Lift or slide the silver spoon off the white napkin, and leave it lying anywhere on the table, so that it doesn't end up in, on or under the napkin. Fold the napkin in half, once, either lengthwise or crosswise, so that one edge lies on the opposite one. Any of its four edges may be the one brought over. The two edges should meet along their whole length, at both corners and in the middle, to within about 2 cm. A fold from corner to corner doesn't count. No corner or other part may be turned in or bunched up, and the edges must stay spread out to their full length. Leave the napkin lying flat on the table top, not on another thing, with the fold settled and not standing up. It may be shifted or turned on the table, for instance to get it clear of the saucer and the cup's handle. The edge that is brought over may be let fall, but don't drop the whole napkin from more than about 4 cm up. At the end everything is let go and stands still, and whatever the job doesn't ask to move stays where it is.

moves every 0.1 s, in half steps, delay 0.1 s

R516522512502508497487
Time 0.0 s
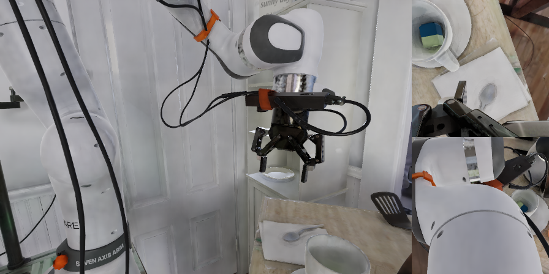C512 R539552357485598486424498564087e442441340

R531544525505516494487
R546564536507522490491
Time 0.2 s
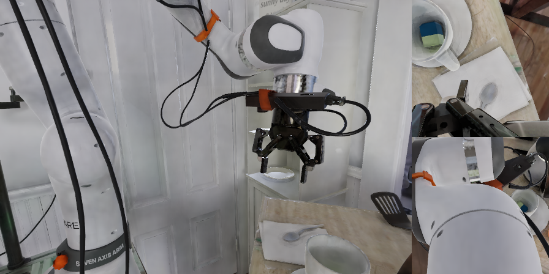C512 R540553357486598486424498565080e442441340

R551578542507526490487
R554582544507528490487
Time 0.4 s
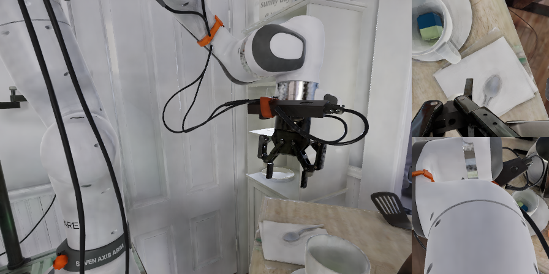C512 R543557360488599489427499569074e446441342

R555580543507530490489
R555578543507530490485
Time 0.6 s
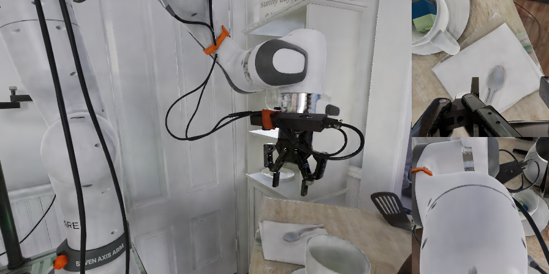C512 R546563363490599491432500573063e451441345

R558576542507530490488
R558570540505528489488
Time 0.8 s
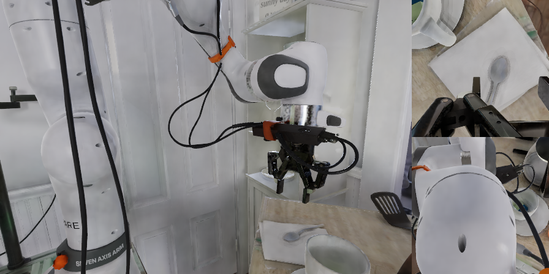C512 R550569366492599493437500577058e456442347

R548552533504522491494
R543542529505518494487
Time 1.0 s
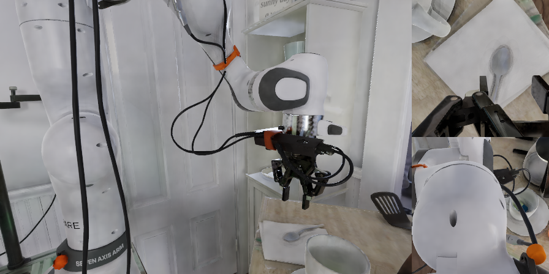C512 R553575368495600495441501581049e460443350

R540534527505518494487
R537530524505516494490
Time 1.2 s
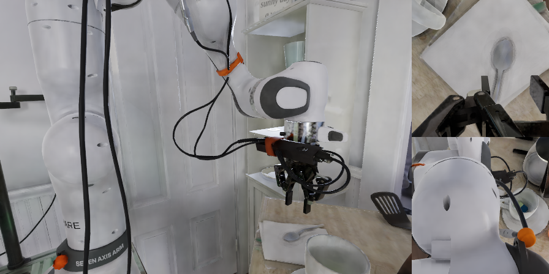C512 R555578370496600496444501583042e464444352

R533528522504514495500
R529526521504512495500
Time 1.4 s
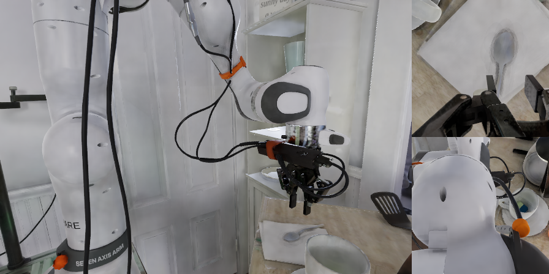C512 R557580371498600497447501585036e466445353

R526522519502512497500
R524518518502510497500
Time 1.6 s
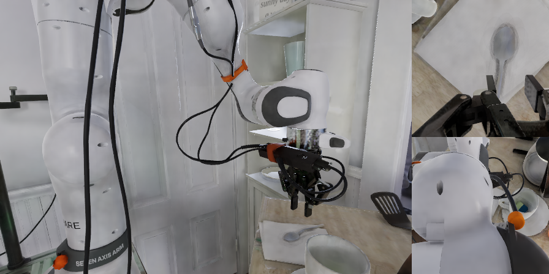C512 R558582372499600497449502586036e468445354

R523516517502510497500
R523516517504510498500
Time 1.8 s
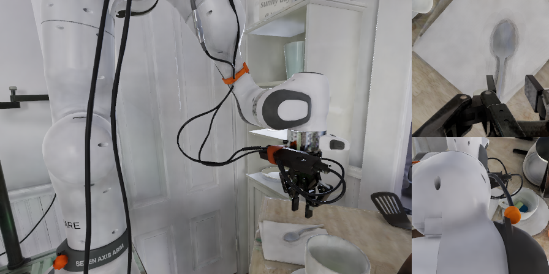C512 R559583373499600498450502587036e469446355

R521516515504510498500
R518512513504508498500
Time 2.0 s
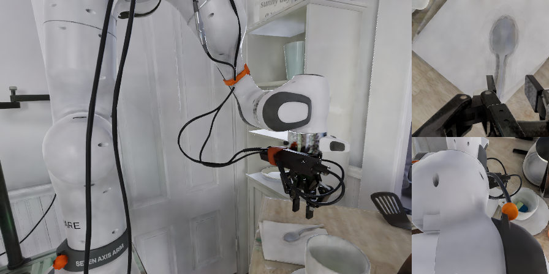C512 R560584374500600498451501587036e470446356

R516508509501506498500
R511504508
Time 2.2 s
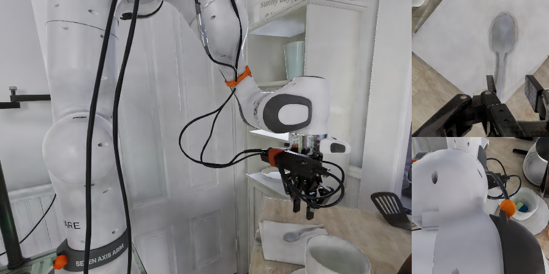C512 R561585374500600499452501588036e471447356

R511500508
R510500507
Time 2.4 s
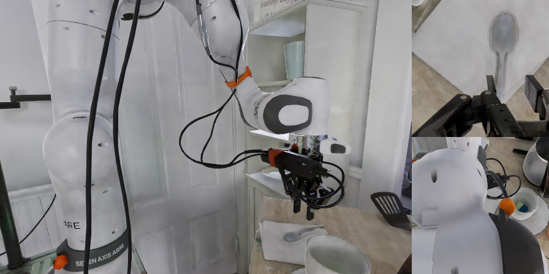C512 R561585374500600498452501588036e471447357

R510500507
R508502506
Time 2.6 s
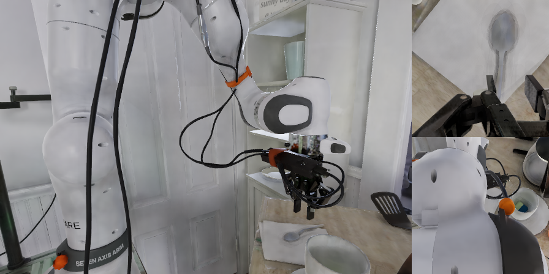C512 R561585375500600499453501588036e471447357

R506502505
R504502501
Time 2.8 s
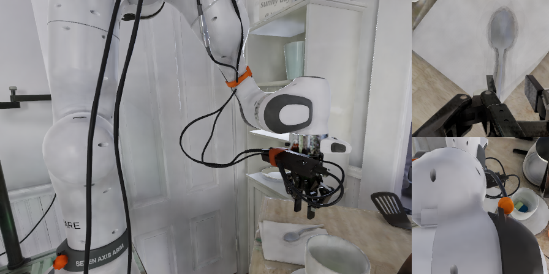C512 R562585375500600499453501589036e472447357

hold
hold
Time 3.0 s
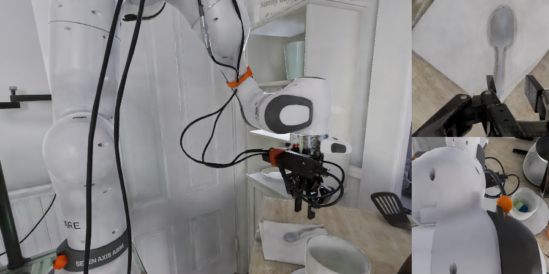C512 R562586375500600499454501589036e472447357

hold
hold
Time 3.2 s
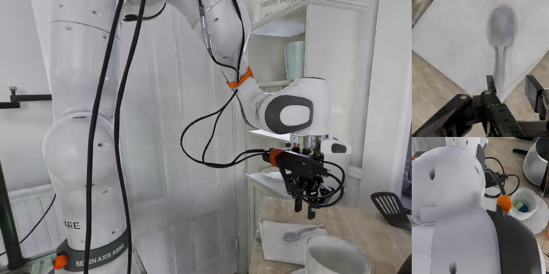C512 R562586375500600499454501589036e472447357

hold
R498524499500494500500
R497550500500490500500
R497564500500488500500
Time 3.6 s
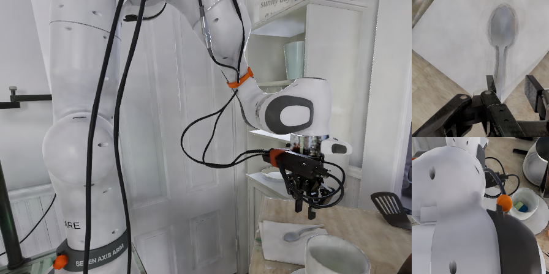C512 R563586375501600499454501589036e473448358

R496570499500488500500
R495556496500492500500
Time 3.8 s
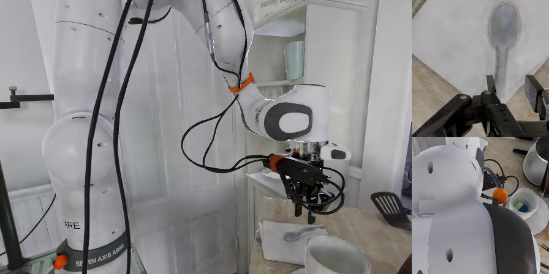C512 R563591376501600499452501588036e475449359

R495542496502494501500
R495522496502494501500
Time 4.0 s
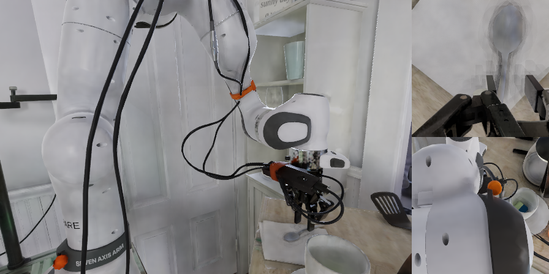C512 R563596376501600499452502588036e478451361

R497510498502494501500
R498502499500494500464
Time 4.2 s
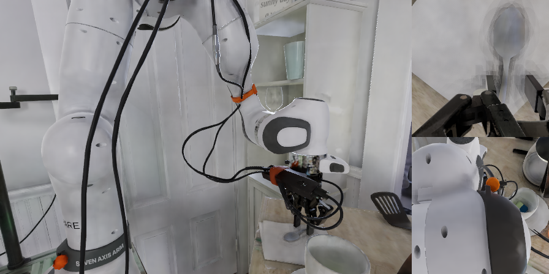C512 R562598375500600499452501588036e480452361

R500500500501494498464
R500500500501494498468
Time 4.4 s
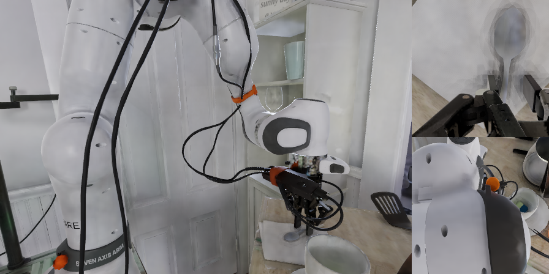C512 R562598375500600499452501588028e480452361

R498500499500494500477
R497500498500496500485
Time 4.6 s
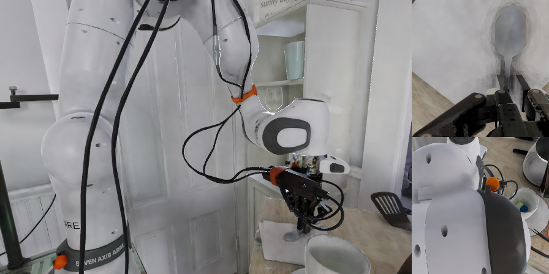C512 R563598376501600499451501587011e480452361

R497500498500496500494
R497488498500498500494
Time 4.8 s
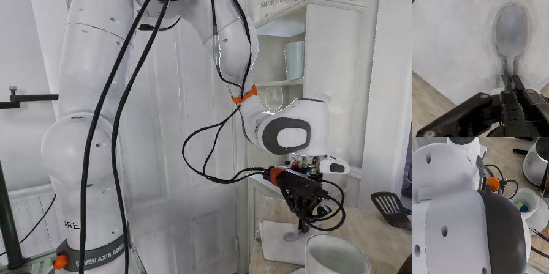C512 R563598375501600499450501587006e480452361

R497474498500500500494
R496448499
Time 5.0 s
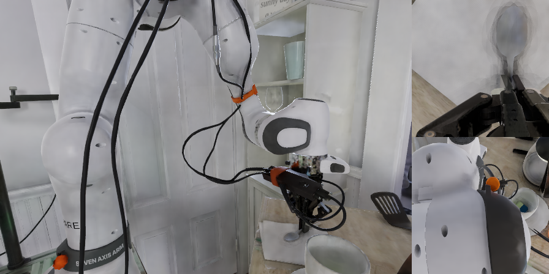C512 R563598375501600499449501586006e480452361

R496422499
R492428497
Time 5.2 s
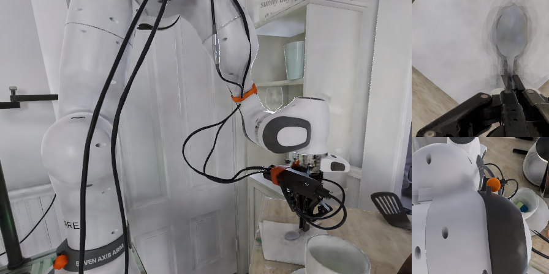C512 R563596376501600500449501586006e479451361

R492444494
R489466492
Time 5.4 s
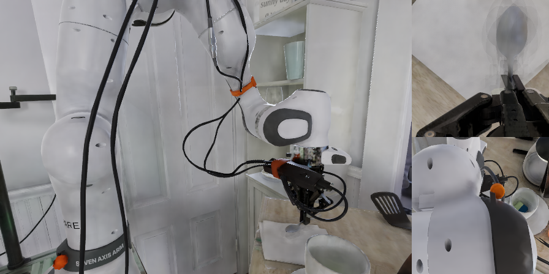C512 R564591377502600501449500586006e476449359

R487482491
R487490488495500504494
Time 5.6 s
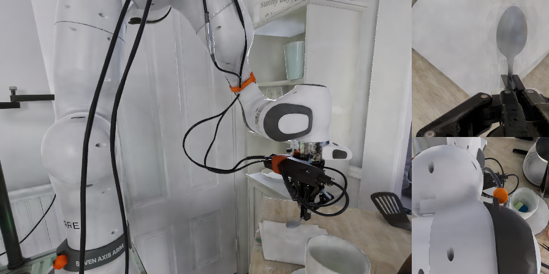C512 R564589377502600501449500586006e475449359

R487490488495500504494
R489490492
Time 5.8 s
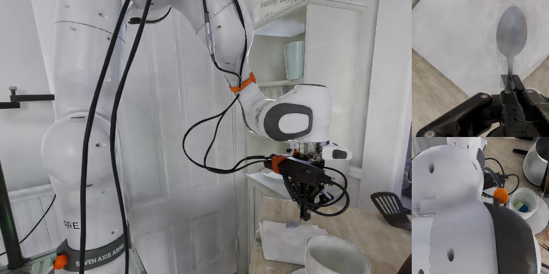C512 R563589376501600501449500586006e475449358

R492490497
R494492501
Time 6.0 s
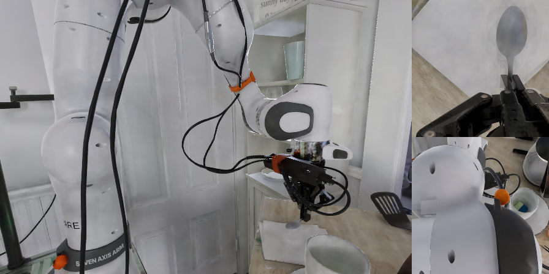C512 R563589375501600499449501586006e474448358

R494496501
R497500500
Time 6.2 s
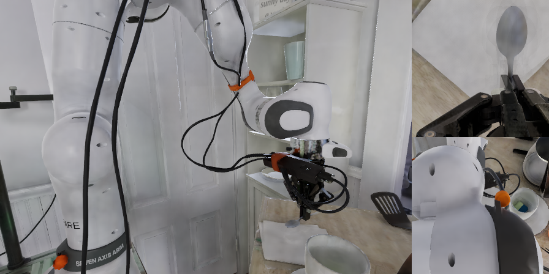C512 R563588375500600499449501586006e474448358

R497502500
hold
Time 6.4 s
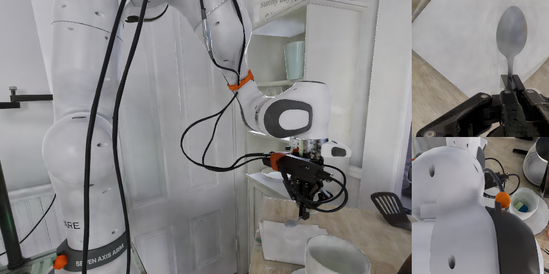C512 R562588375500600499449501586006e473448358

hold
hold
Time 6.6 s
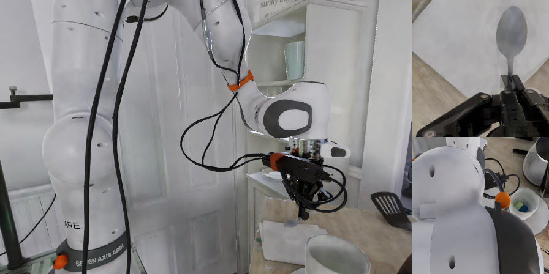C512 R562588375500600499449501586006e473448358

hold
R526500492500484500494
R548502485500468500494
R571502477500452500494
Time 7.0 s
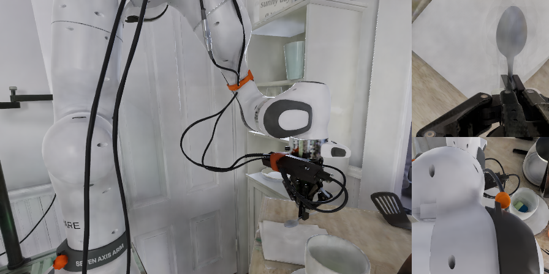C512 R562588375501600499447501585006e473448358

R587506472500446500494
R594512472500442503494
